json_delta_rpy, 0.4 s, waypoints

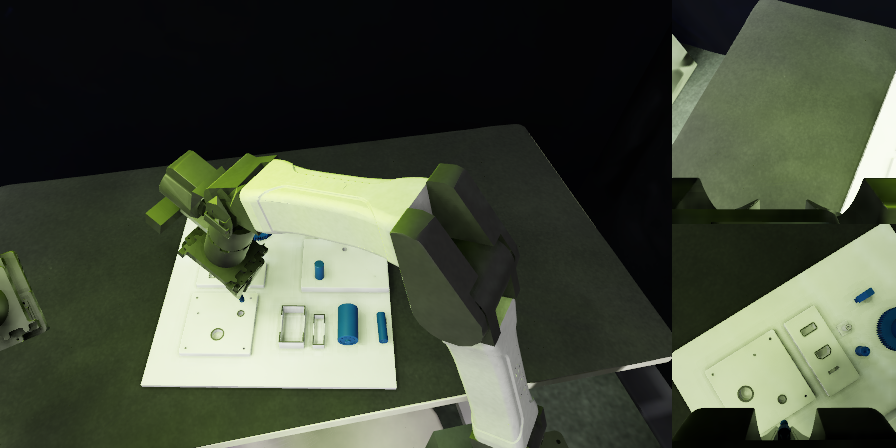R 295 67 89, 26 28 -93, 73 -69 -1, 10. L 235 332 160, 61 20 -76, 32 -95 0, 42. Camera -115 1 703, 64 -13 -76, -19 -98 0

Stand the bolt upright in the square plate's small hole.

{"right": {"position": {"x": 1.5, "y": 2.0, "z": -31.0}, "rotation": {"roll": -1.9, "pitch": 1.9, "yaw": 0.5}, "grip": 0.00}, "left": {"rotation": {"roll": 0.1, "pitch": 0.0, "yaw": 0.1}, "grip": 0.58}}
